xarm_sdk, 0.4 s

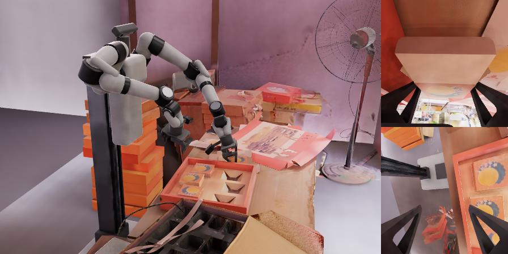R 308 -196 160, -22 32 -92, 96 -12 -27, 89. L 520 11 38, 36 6 -93, -24 97 -3, 88. Camera 906 -1661 824, -32 88 -34, 94 34 0
right.set_servo_cartesian([308.1, -195.7, 159.6, -163.6, -16.1, 78.3])
right.set_gripper_position(845)
left.set_servo_cartesian([520.1, 10.6, 37.7, -178.3, 21.1, -165.8])
left.set_gripper_position(834)

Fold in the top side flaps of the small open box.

right.set_servo_cartesian([308.2, -195.8, 159.5, -163.6, -16.1, 78.3])
left.set_servo_cartesian([520.6, 12.2, 35.5, -179.5, 21.0, -166.3])
left.set_gripper_position(776)
